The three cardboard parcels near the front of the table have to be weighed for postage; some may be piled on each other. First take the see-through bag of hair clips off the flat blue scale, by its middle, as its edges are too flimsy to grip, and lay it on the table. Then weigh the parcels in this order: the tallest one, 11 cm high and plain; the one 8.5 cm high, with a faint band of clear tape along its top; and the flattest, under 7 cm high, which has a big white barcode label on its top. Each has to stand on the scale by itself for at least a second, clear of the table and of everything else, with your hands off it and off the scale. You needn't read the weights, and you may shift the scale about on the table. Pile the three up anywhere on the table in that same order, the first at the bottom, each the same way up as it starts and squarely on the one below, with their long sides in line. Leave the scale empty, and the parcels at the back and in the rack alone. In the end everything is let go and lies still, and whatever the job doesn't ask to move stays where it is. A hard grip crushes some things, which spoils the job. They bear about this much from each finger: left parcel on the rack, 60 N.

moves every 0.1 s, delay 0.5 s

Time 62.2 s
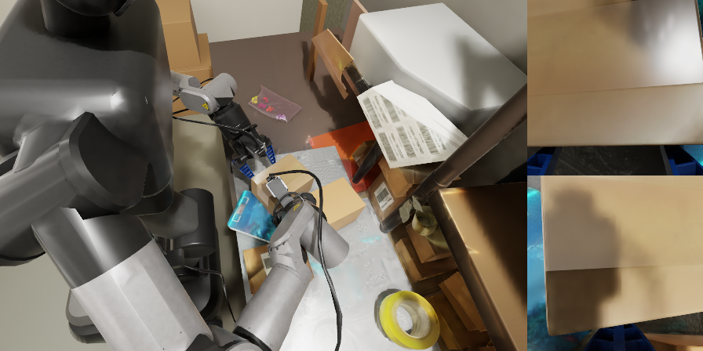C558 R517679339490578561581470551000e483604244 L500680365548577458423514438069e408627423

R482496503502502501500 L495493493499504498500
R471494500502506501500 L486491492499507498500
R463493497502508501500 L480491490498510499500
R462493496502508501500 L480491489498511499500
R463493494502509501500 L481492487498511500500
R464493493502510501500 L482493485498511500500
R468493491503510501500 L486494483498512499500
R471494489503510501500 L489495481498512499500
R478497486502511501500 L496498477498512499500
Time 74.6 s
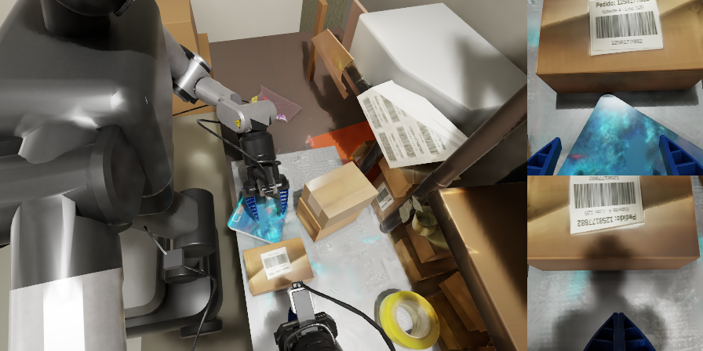C558 R517677268487583554597500523000e467586225 L503679328517574434403501476069e443629418

hold
R498510507 L502508492
R496519514 L504516484
R495525519 L504522479
R495526521 L504524478
R496524520 L503521479
R496521518 L503518481
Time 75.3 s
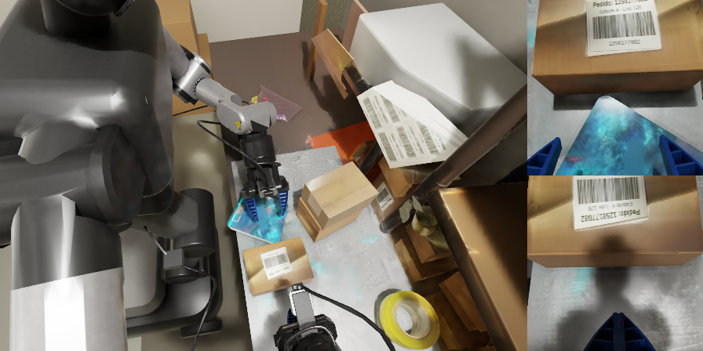C558 R516678268487583554597501523000e468587225 L504680327517574434403501477069e444630416

R497514515 L504512484e513497492
R497507513 L503507486e515495497
R499501510 L503501491
R499498508 L501499494
R499498506 L501498495
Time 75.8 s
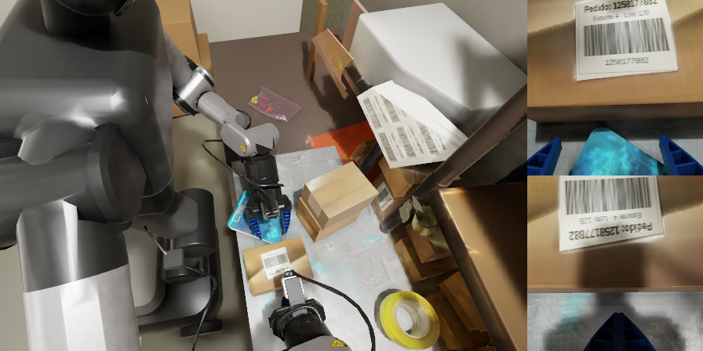C558 R514691277486583554597501523000e468595229 L506691315517574434403501477069e447631407

R499498505 L500498495
R499486505 L500485495e510494508
R499474505 L499473496e512492512
R500480504 L501478495
R499493504 L500490495
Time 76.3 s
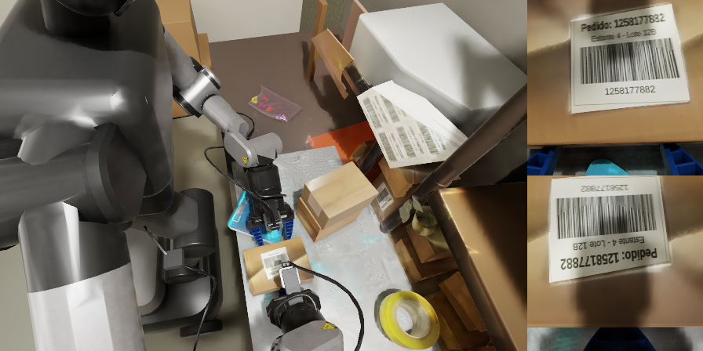C558 R513692281487583553597501523000e468596230 L507693311517574435403501477069e452630405

R499498505 L499496496
R499498505 L500496496
R499498505 L500496496
R499497505 L500496496
R499497505 L500496496
